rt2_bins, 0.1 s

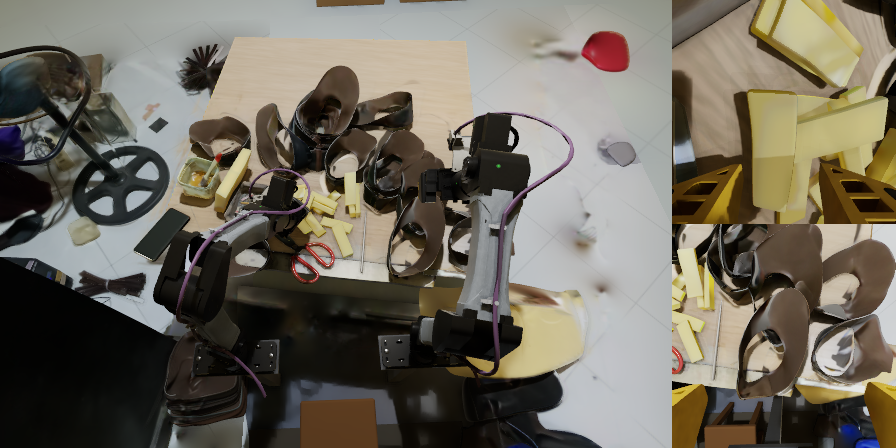R 276 -275 297, 46 1 -89, -2 -100 -2, 93. L 364 85 47, 49 -18 -85, 57 -68 47, 42. Camera -145 -29 963, 47 0 -88, -4 -100 -2

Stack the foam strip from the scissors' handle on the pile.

0 128 128 128 128 128 128 0 129 127 126 128 128 128 139
